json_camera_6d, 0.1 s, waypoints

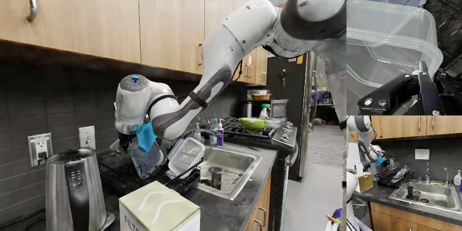R -191 139 673, -26 65 71, -34 63 -70, 8. Camera 401, -2 -99 -12
{"arm": {"position": [-0.191, 0.139, 0.673], "rotation": [0.903, 0.426, -0.055, -0.339, 0.628, -0.701], "gripper": 0.008}}

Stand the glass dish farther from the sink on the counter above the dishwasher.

{"arm": {"position": [-0.181, 0.122, 0.676], "rotation": [0.916, 0.396, -0.057, -0.328, 0.661, -0.674], "gripper": 0.000}}
